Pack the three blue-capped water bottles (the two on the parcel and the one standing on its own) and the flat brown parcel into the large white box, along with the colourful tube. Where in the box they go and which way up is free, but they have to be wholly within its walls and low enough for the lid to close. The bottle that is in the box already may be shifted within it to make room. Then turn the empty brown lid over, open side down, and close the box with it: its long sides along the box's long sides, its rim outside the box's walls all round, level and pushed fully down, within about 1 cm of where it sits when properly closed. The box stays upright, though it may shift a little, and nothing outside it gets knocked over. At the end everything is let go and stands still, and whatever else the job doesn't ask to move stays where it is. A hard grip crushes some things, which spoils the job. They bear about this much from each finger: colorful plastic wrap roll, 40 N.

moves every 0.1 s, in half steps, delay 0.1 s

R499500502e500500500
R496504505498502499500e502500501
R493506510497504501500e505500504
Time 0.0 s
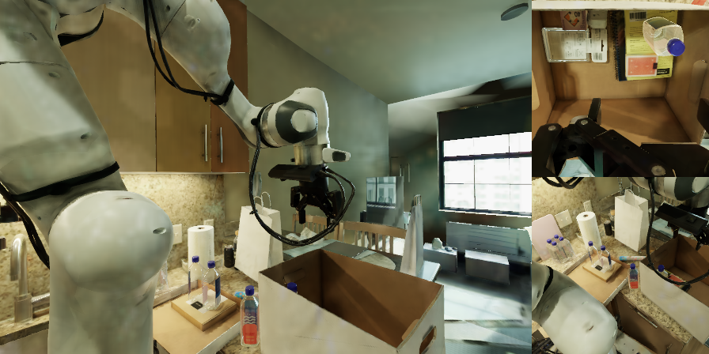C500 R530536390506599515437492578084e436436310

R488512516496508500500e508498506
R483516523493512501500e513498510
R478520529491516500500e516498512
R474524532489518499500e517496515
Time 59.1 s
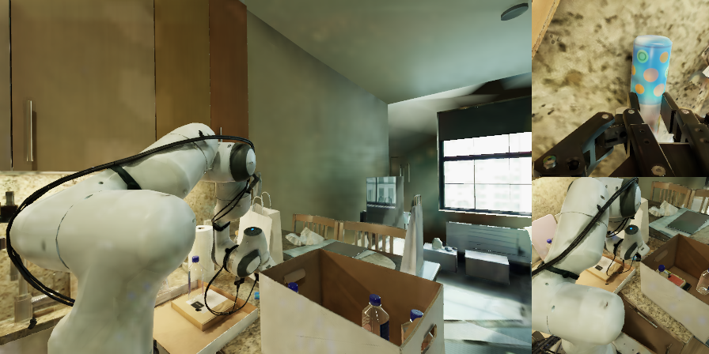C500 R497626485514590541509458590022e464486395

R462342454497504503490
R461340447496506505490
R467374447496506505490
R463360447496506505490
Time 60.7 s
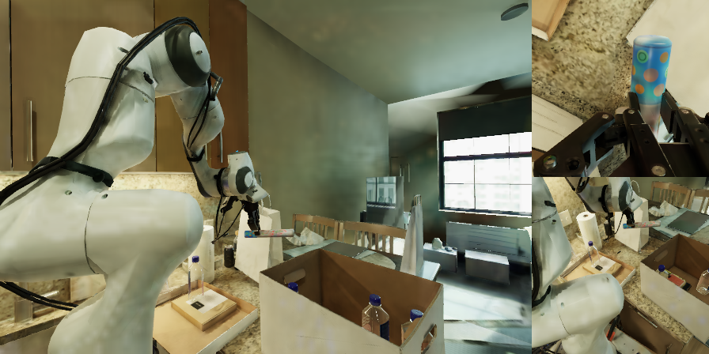C500 R490553472517592536511462592022e446441353

R528450387490522522490
R514472412493518519490
R516482417494518517490
R523486418492518516490
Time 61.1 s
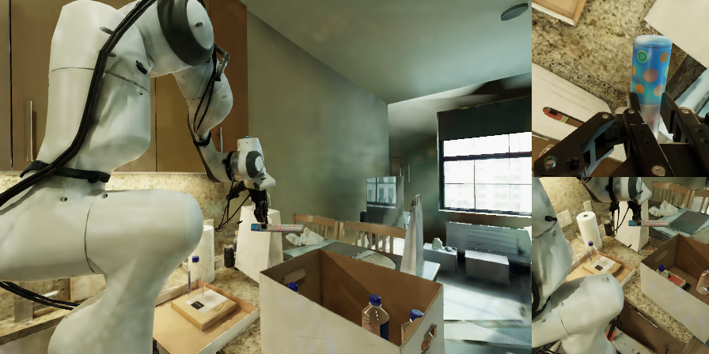C500 R498548460515594529521468592022e450438342

R532488411490520517490
R523486427493516515490
R524482425495518515490
R524482423492518516490
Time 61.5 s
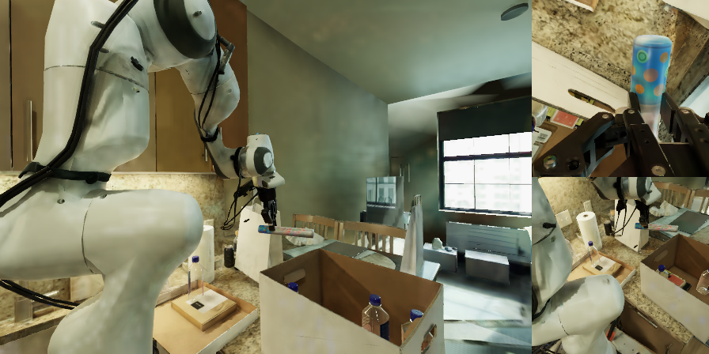C500 R506548451513596523529474592022e452437338

R531484413492520518490
R522484429495516515490
R526480430495516515490
R526480428493516515490
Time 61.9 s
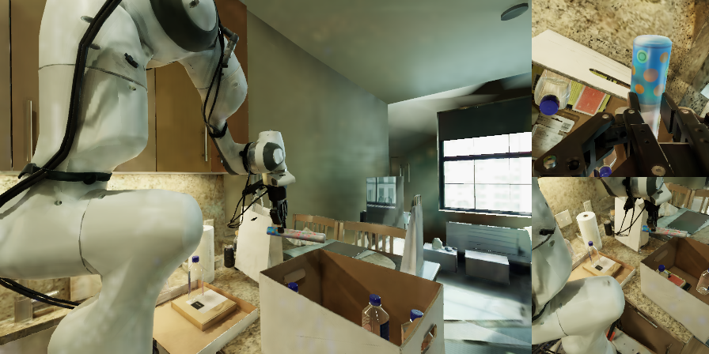C500 R514548441511598517538480590022e454437335

R533482423491518516490
R524480438494514513490
R529478438494514513490
R532478435493514515490
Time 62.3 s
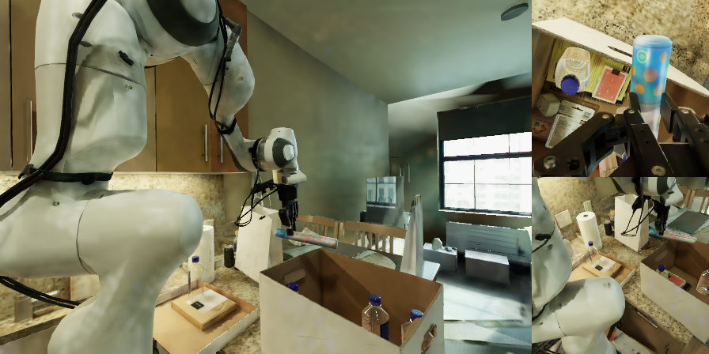C500 R521548432508599511546487588022e456437333

R540478428491516516490
R529480443494514513490
R530480444495514515490
R531484442493514515490
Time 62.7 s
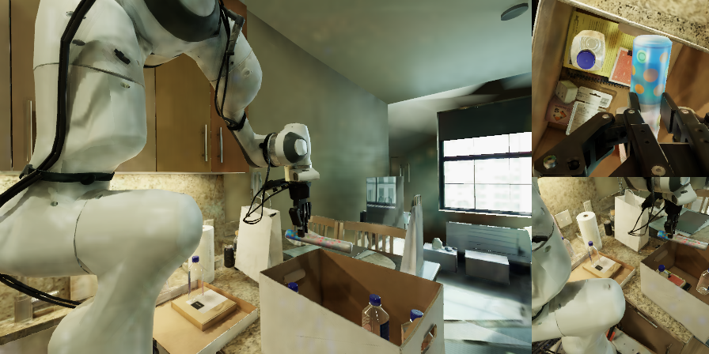C500 R529547422505600505554493584022e457437332

R541484435492516516490
R531486453495512515490
R533488452495514515490
R534492450493514515490
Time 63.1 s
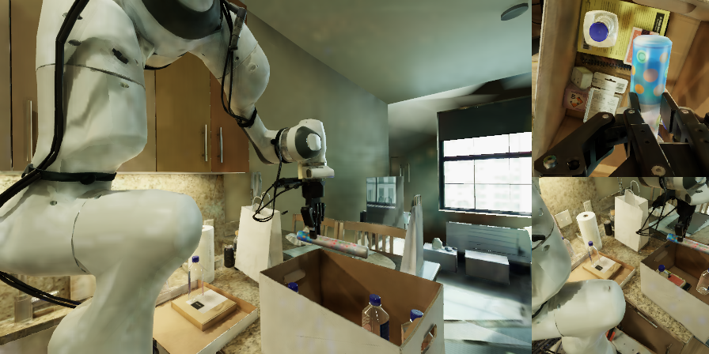C500 R537546412501600500560499580022e458437333

R542494442491516516490
R532492455493514515490
R531508457496514514490
R530522459496514514490
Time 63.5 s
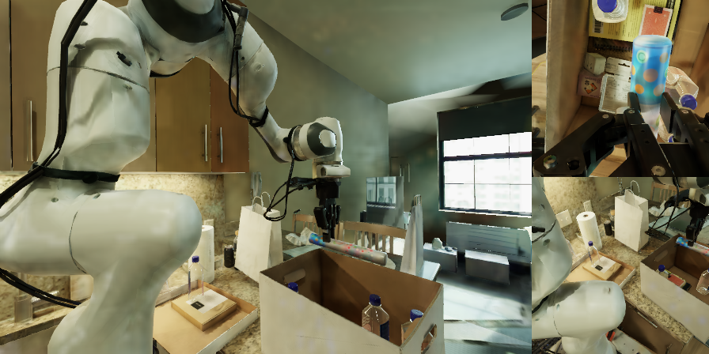C500 R545546403497600494566506575021e459438338

R535536452493514515490
R525528465496510514490
R517544477498508510490
R507558490500506509490
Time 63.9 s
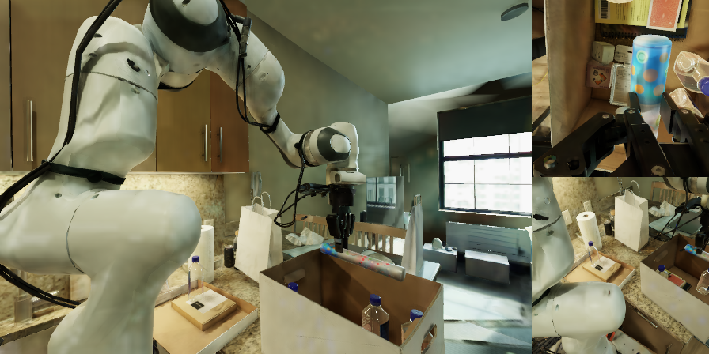C500 R550553396493599490570512570021e460440345

R502574492501504507490
R503560499504504506490
R501570503505502504490
R497576507507502503490
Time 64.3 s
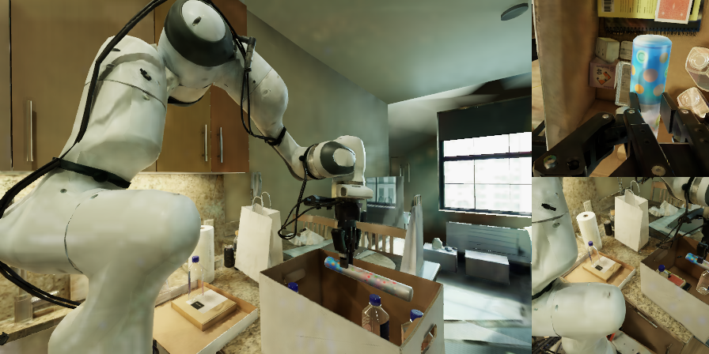C500 R552563393490599487571516569021e462444354

R494586508508502502490
R490570507508502502490
R489574506508502502490
R490576507510502502490
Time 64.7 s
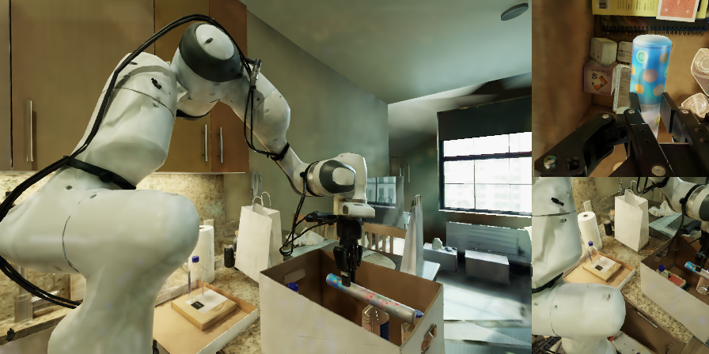C500 R552575393490599486571517569021e464449362

R490584507510502502490
R490568507510502502490
R489570504509502500490
R491574505511502501490
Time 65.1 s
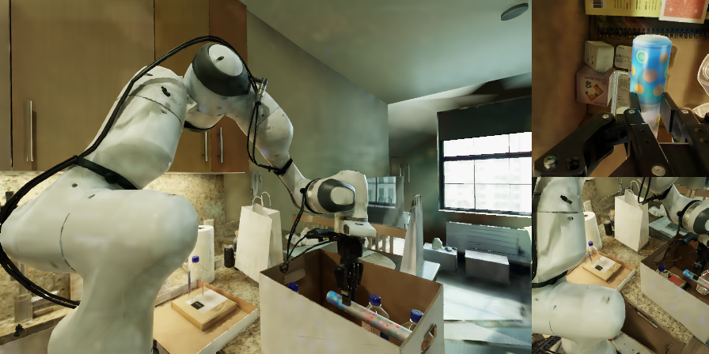C500 R552587392490599486571517569021e467454368

R489582504511502501490
R489564504511502501490
R490566502509502500490
R492568503509502500490
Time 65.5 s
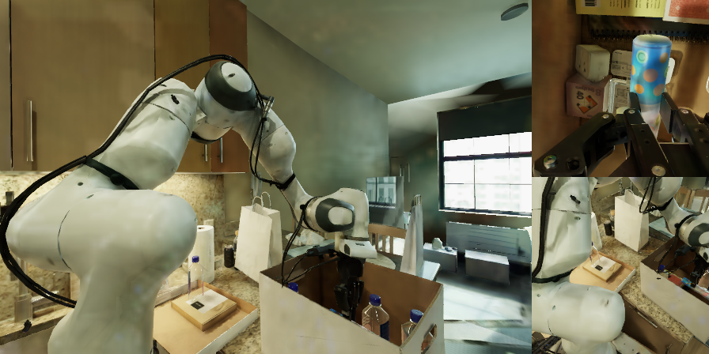C500 R552600391490599487570517569021e471460373

R491576505509502500490
R494560504509502500490
R496560505509502500490
R500556509509504500490
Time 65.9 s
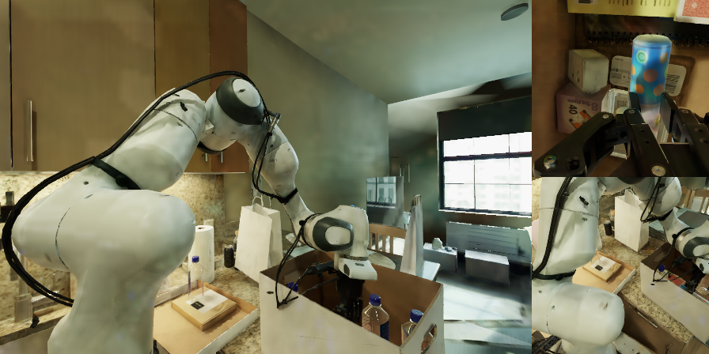C500 R550611390489599487570517569021e474465377

R503552512509504500490
R505540513509504500490
R506532516509502500490
R505524518510502498490
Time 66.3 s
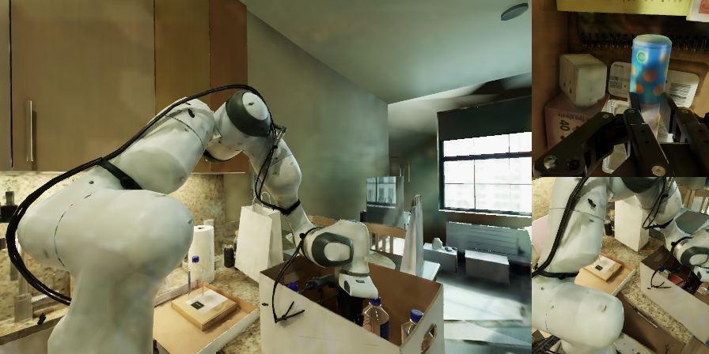C500 R550621389488598487570517569021e478471380

R504518520510502498490
R504514520510502498490
R502510519507504499490
R503510517507504499490
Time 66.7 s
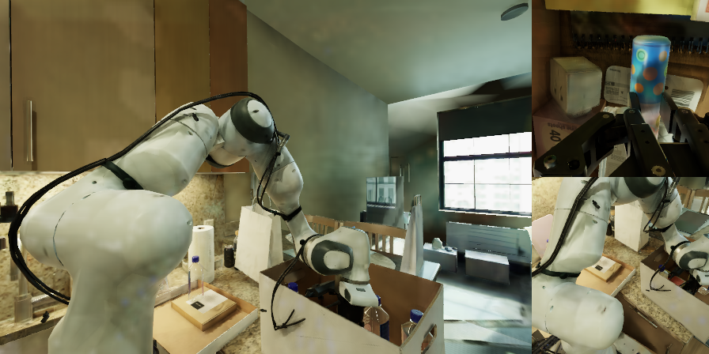C500 R550624389489599487570517569021e479473381

R503510517509504500490
R503512517510504498490
R503514517510502498490
R504512515508502497490
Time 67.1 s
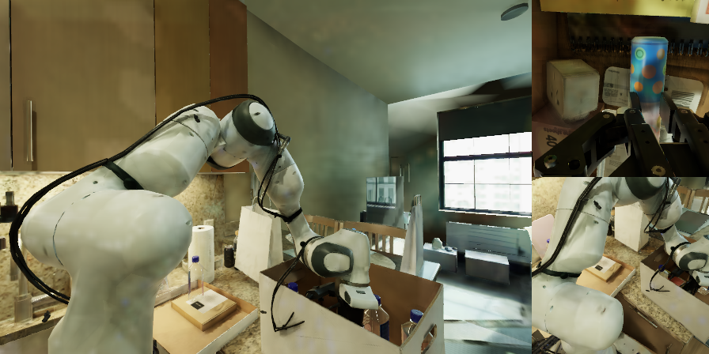C500 R550626389488599488570517569020e480475381

R505510513507502499490
R505510513505502498490
R506508511505502498490
R506508511505502498526
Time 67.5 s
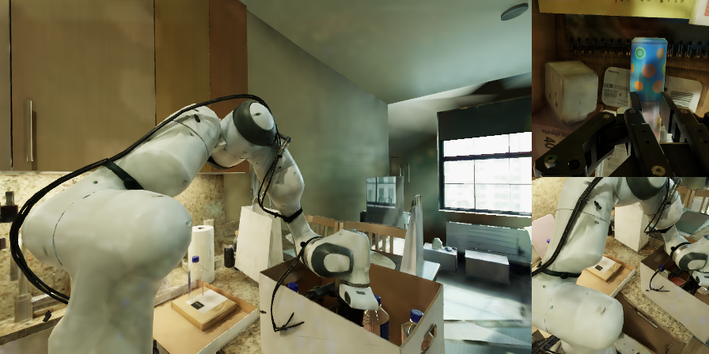C500 R550626390488599488570517569020e480475382

R504508511505502498526
R504508511505502498526
R504506511505502498517
R504498511507502499508
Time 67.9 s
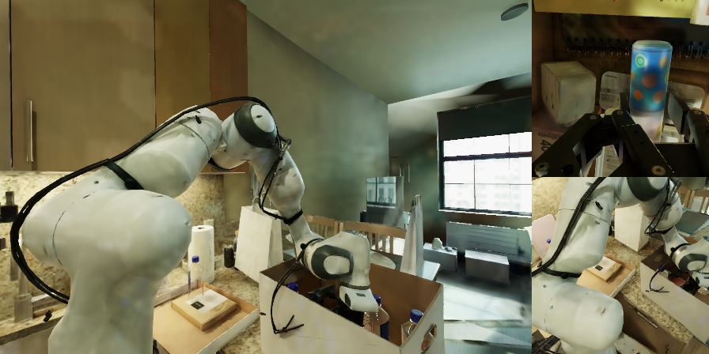C500 R550628390489599488570516569046e481476382

R502490510507502499500
R500486509
R497486505
R494486504
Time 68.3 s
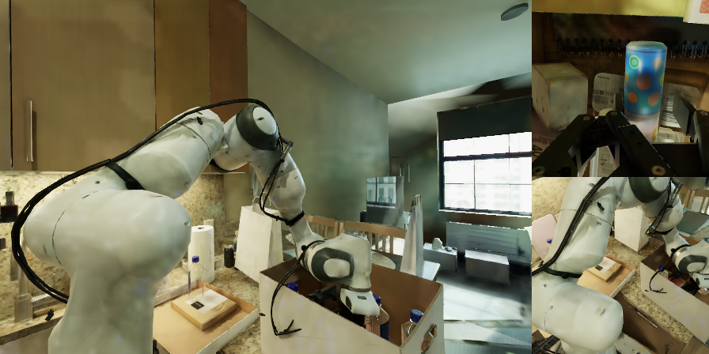C500 R551629391490599490571514569046e481476382

R492488503
R491492500
R491496496
R490498493
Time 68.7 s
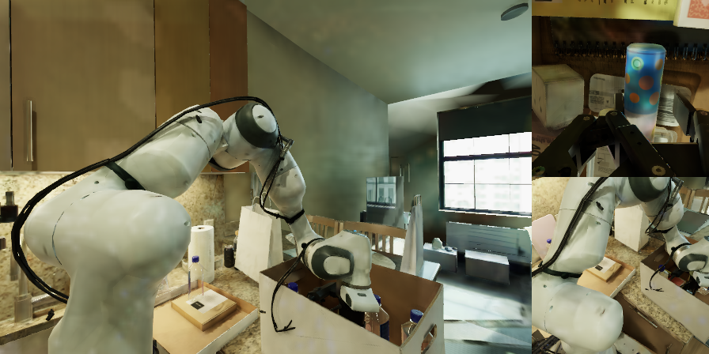C500 R551627392490599492571513569046e481476381

R493500492
R495500496
hold
hold
